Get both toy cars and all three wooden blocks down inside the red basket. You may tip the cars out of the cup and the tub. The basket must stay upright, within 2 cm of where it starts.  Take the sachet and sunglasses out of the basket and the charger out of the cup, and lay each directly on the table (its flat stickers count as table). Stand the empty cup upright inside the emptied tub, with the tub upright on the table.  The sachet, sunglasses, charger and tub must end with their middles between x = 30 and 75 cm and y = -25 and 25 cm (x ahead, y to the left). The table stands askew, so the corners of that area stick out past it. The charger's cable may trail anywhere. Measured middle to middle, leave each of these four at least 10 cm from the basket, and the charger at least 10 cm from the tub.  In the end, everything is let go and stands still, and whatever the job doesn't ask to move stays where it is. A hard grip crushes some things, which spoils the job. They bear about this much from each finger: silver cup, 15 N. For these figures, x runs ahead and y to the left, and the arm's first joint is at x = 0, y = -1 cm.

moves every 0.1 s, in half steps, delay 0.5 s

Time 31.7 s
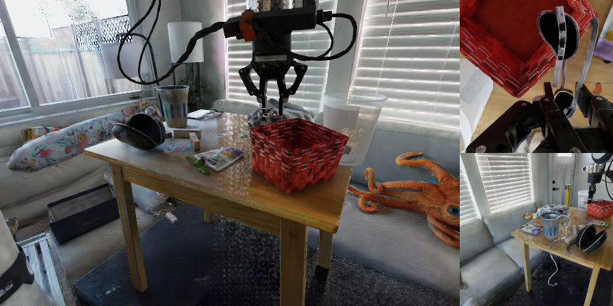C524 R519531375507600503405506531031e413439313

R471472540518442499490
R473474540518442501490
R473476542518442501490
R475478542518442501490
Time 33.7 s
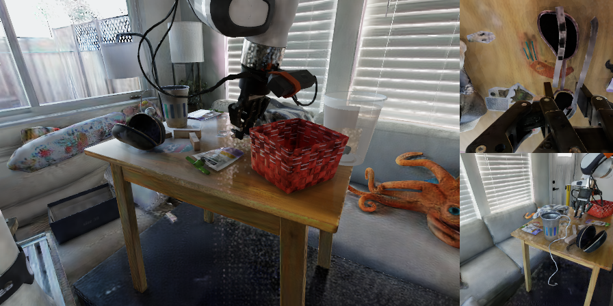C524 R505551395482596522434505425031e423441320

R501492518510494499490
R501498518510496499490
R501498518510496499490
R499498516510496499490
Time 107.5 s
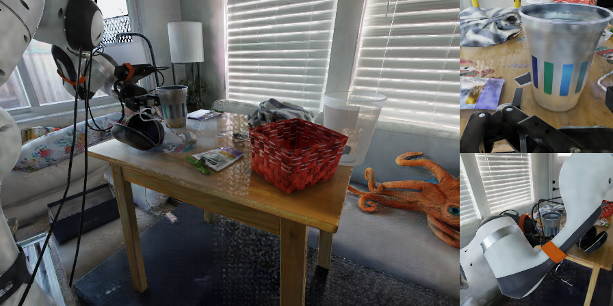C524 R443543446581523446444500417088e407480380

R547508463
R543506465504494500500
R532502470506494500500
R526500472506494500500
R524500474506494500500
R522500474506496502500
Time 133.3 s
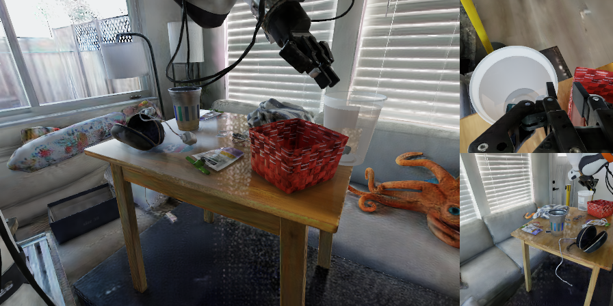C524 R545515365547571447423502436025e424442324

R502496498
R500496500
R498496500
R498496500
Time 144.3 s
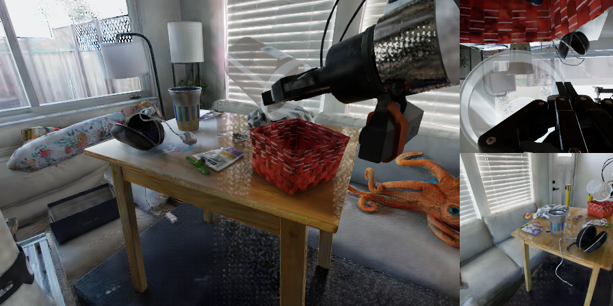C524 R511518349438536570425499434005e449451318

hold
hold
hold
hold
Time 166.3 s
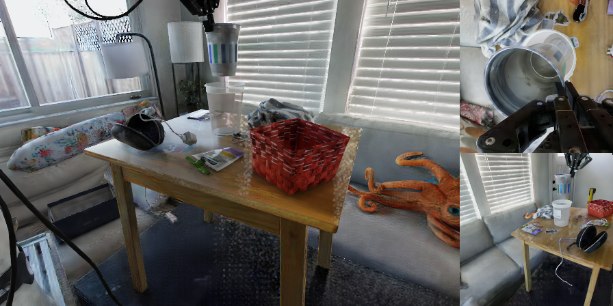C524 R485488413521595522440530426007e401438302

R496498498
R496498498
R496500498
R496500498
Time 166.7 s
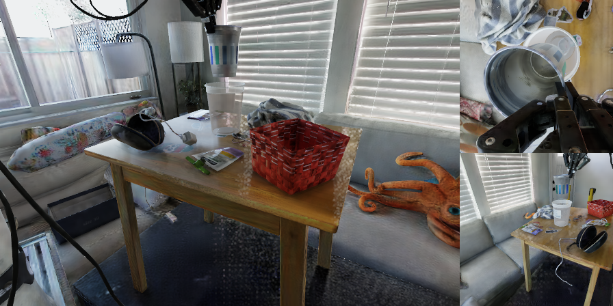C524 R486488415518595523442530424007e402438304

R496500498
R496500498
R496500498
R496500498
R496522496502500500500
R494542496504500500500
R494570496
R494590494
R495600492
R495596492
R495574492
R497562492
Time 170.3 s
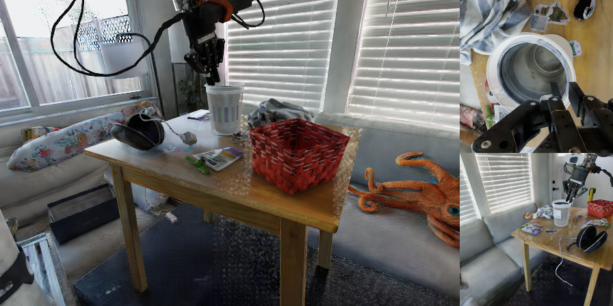C524 R486519415519595525442532425017e402438303

hold
R496480496
R491460489
R484432479500502500513
R474410468500502502513
R457416455498502502525
R442430443498502502516
R429452434498502502530
R421468430498502502521
R436484443496502502512
R440490445496504502518
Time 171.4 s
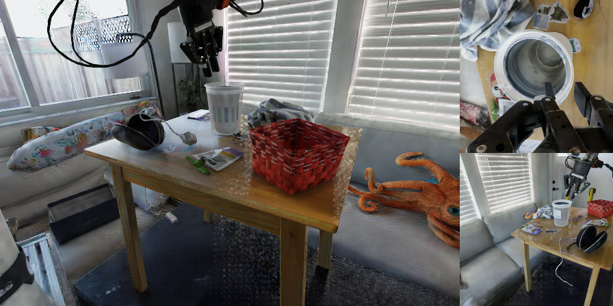C524 R485511413519594527442533425030e400439300

R446492452496504502515
R449494454496506502512
R457496463496506500500
R461496465496506500513
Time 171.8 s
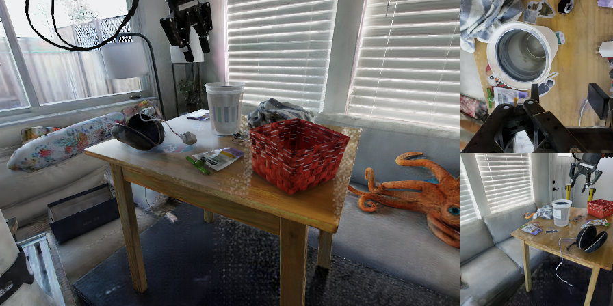C524 R477503406519594528443533425059e393441291

R464496469496506500513
R468496471496506502512
R472496474496506502500
R474498474496506502500
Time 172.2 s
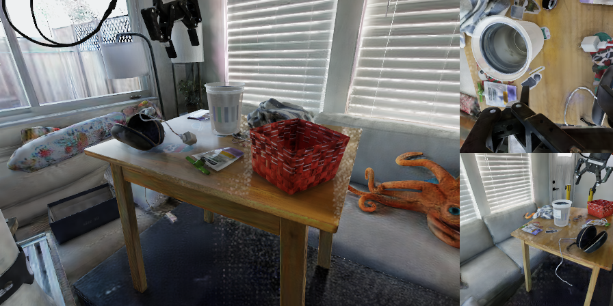C524 R470501400518594528444533424075e389443285

R474498476496506500500
R474498476496506500500
R477498480496506500500
R481500483496506500500
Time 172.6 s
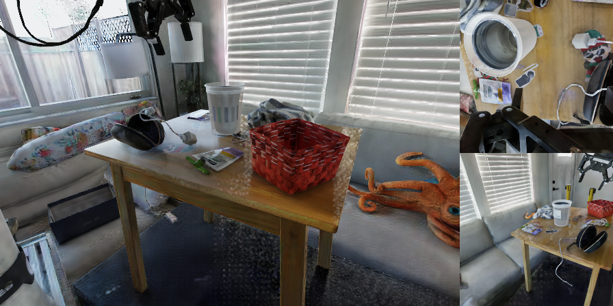C524 R467500397518594528444533424088e386445281

R485502487496508502500
R489502489496508502500
R491502489496506502500
R491502491496506500500
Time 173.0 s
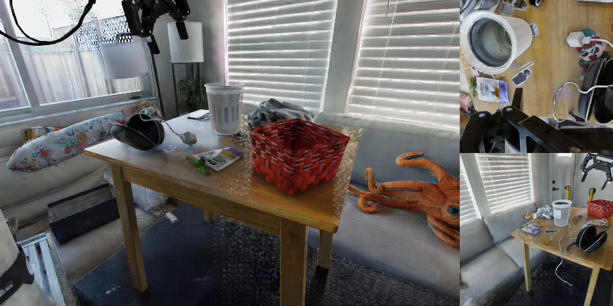C524 R464499395518594528444533424088e384447279

R493500491496506500500
R496500494
R502500494
R506500494
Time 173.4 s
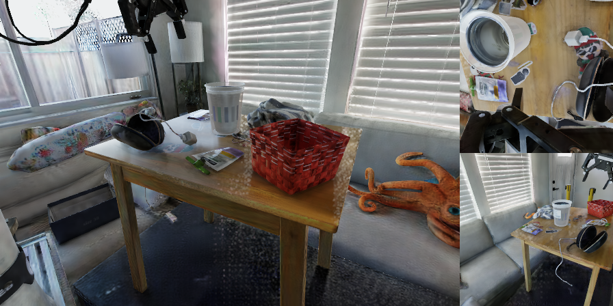C524 R463499394518594528444533424088e383447277

R508500495
R506500496
R504500498
hold
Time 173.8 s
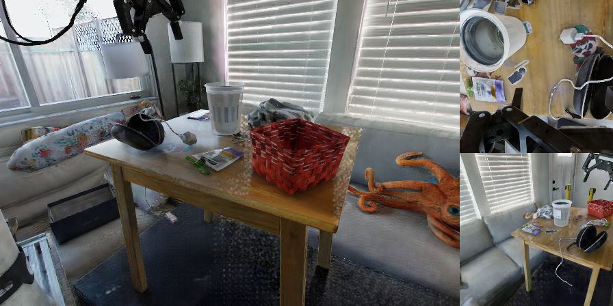C524 R461499394518595526442532425088e383448277

hold
hold
hold
hold
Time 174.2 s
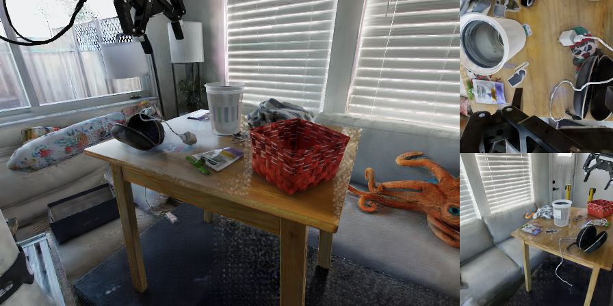C524 R462499393518595526441532426088e382448278

hold
hold
hold
hold
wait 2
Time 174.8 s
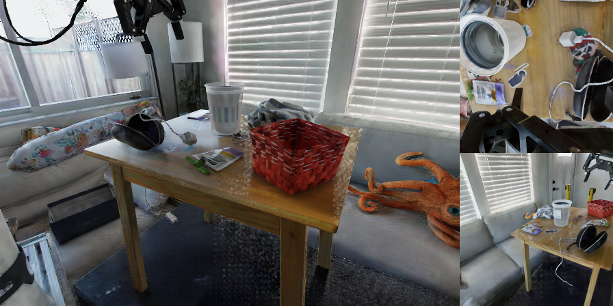C524 R462499393519595526441532426088e382448278

hold
hold
hold
hold
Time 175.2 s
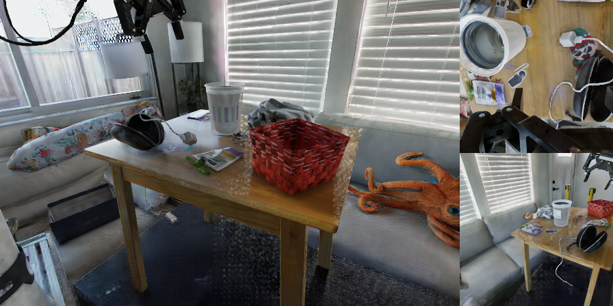C524 R462499393519595525441532426088e382448278

done
